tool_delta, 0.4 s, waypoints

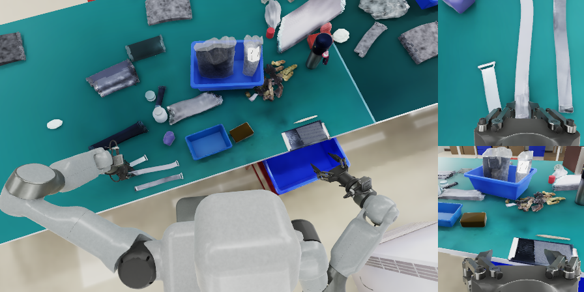R 408 1131 288, -42 56 71, 87 1 50, 89. L -419 1314 269, 20 98 6, 27 0 -96, 23. Camera 1326, -1 96 29, 100 1 0

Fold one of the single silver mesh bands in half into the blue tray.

L505499480500500500493
